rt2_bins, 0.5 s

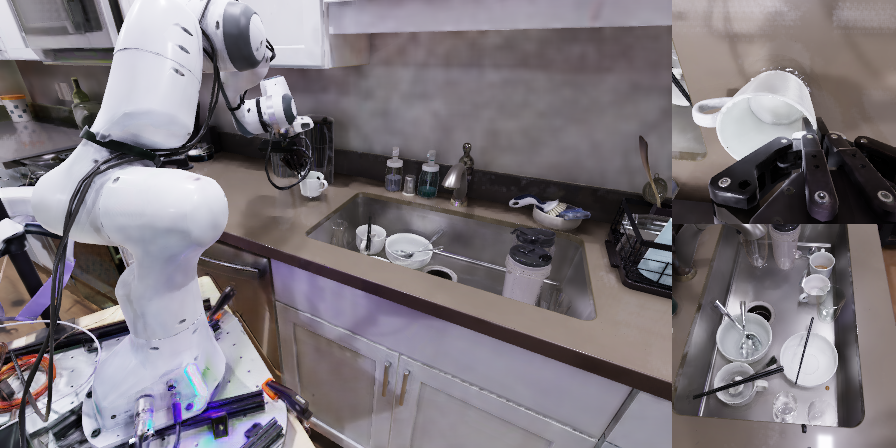R 545 495 77, 25 1 -97, -42 90 -10, 5. Camera -12 -485 486, 51 71 -47, 81 -59 -1

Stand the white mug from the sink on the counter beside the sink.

0 128 129 118 128 128 128 255
